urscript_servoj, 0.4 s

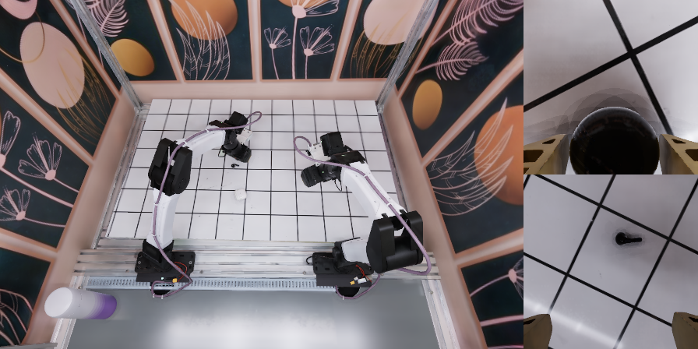R joints 14 73 54 -47 -5 -11, 284 -225 122, 37 18 -91, 43 -90 0, 72. L joints -28 128 98 -43 0 -1, 435 70 22, 25 -13 -96, -47 -88 0, 50. Camera -186 -53 947, 49 2 -87, 1 -100 -2
servoj([0.2420, 1.2814, 0.9417, -0.8125, -0.0931, -0.1956]) # right
rq_move(59) # right
servoj([-0.4943, 2.2400, 1.7170, -0.7591, -0.0061, -0.0178]) # left
rq_move(118) # left

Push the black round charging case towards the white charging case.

rq_move(58) # right
servoj([-0.6352, 2.1074, 1.6486, -0.7838, 0.0026, -0.0011]) # left
rq_move(134) # left
